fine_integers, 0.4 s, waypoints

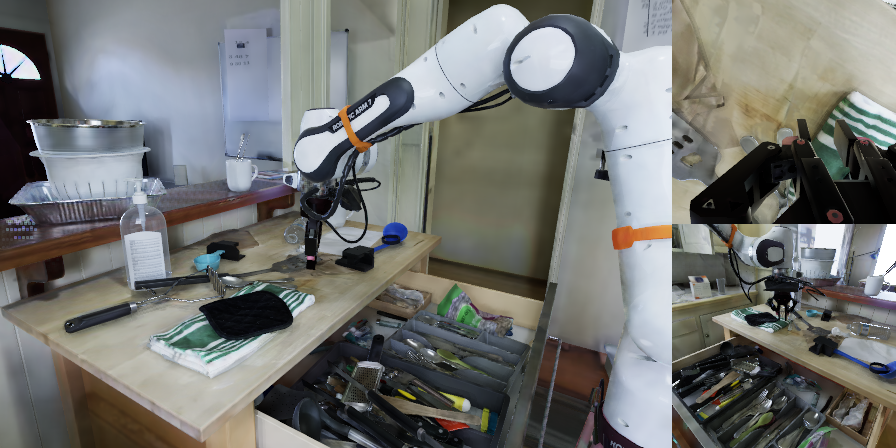R 651 -4 83, 7 2 -100, -63 78 -3, 27. Camera 26 629 430, 63 -73 -28, -75 -66 1
65071,-430,8299,-10202,28953,-130,2746

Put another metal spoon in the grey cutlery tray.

73631,2545,4899,-11411,28744,-254,2798
